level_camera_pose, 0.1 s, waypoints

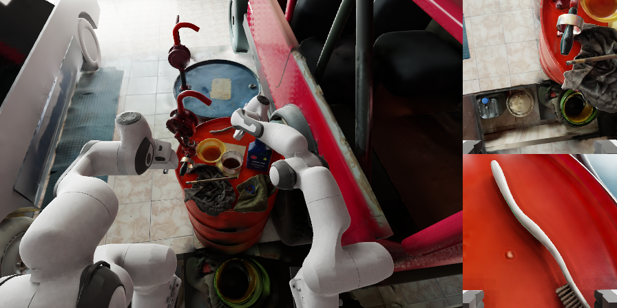R 52 1084 918, -40 91 12, 24 -2 97, 77. L -275 805 476, 0 100 -1, 100 0 0, 78. Camera 1101, 1 82 57, 100 -2 0
R513771479460591512524498597077 L431701369500600499600500500078

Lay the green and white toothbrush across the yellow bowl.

R513771479459591512524498597078
